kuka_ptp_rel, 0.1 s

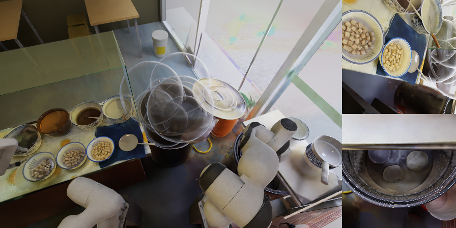R joints -52 -34 5 -160 0 132 67, 238 -575 292, 3 -10 -99, -94 -34 0, 77. L joints 156 85 -116 -121 27 75 26, 160 656 415, 33 -58 -74, 48 -58 66, 76. Camera -154 -25 1219, 56 -2 -83, -2 -100 1

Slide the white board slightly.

R: PTP_REL {A1 0.00, A2 -0.03, A3 -0.01, A4 -0.05, A5 0.00, A6 0.03, A7 -0.02}
R: GRIP(77.7)
L: GRIP(78.0)
